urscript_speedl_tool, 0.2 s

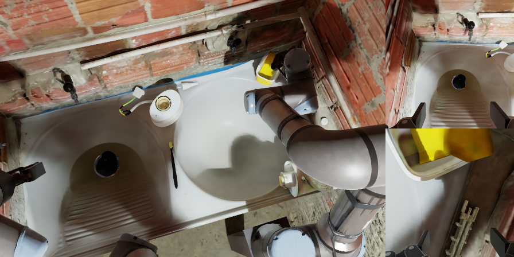R 410 1122 555, 32 93 19, 71 -37 60, 85. L -412 748 142, -11 89 44, 96 -2 29, 88. Camera 1201, 0 95 32, 100 0 0

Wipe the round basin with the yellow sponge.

speedl(in_tool([0.066, 0.026, -0.011, -0.26, 0.11, -0.91]), a=5) # right
rq_move(7) # right
speedl(in_tool([0.000, 0.000, 0.000, 0.00, 0.00, 0.00]), a=5) # left
rq_move(0) # left
